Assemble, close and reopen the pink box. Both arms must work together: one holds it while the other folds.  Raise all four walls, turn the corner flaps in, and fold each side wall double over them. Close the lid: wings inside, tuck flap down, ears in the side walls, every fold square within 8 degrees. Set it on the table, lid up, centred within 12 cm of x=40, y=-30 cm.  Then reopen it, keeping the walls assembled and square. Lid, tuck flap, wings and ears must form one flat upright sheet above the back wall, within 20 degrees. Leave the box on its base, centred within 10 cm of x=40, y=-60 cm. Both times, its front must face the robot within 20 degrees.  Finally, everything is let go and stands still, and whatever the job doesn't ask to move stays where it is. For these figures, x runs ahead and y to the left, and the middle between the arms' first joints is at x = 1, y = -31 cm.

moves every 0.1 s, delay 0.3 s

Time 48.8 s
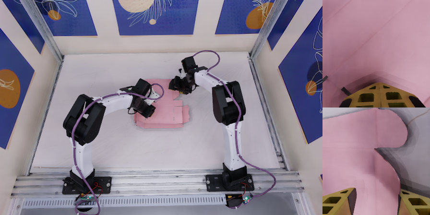C560 R516736412455586524588547496043 L486738378536592518573485434000

L496509495498500502500
L496509495498500502500
L496509495498500502500
L496509495
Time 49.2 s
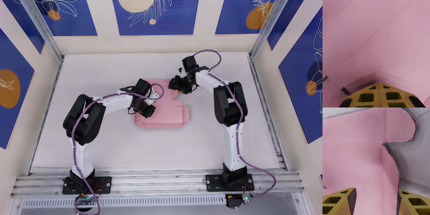C560 R515733411452585524587550497043 L486738378536592518573485434000

L496509495498500502500
L496509495498500502500
L496509495498500502500
L496509495498500502500
L496509495498500502500
L496509495498500502500
R501502499 L496509495498500502500
R501502499 L496509495498500502500
R501505501500500499495 L496509495498500502500
R500508502500500499495 L496509495498500502500
